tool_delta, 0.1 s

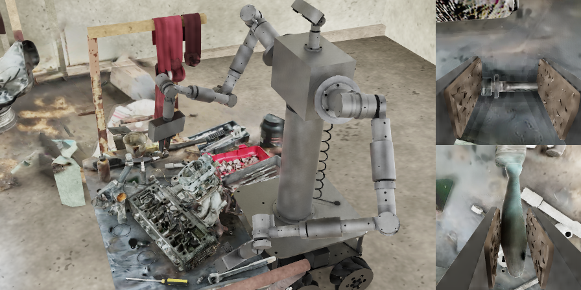R -227 1178 1704, -16 97 16, 77 3 63, 20. L 19 1300 1178, -38 79 48, 79 0 62, 42. Camera 1317, 0 56 83, 100 0 0

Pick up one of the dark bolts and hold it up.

R500491518508517473480 L500500500500500500458
